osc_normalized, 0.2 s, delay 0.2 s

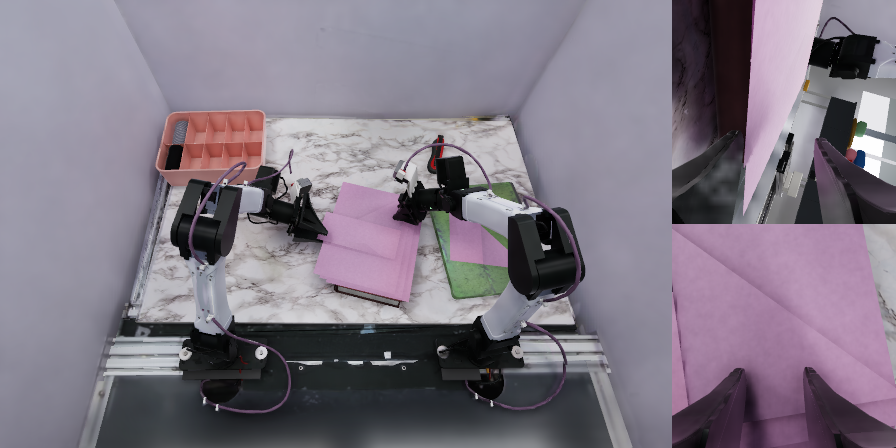R 362 -132 79, 34 73 -59, 90 -43 -2, 32. L 293 76 77, -11 -94 -31, 5 -32 95, 40. Camera -175 52 946, 49 -2 -87, -1 -100 1

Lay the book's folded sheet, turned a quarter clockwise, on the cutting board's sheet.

[-0.002, 0.001, 0.003, 0.003, 0.003, 0.001, 0.28, -0.002, -0.072, 0.037, 0.001, -0.001, 0.009, 0.12]
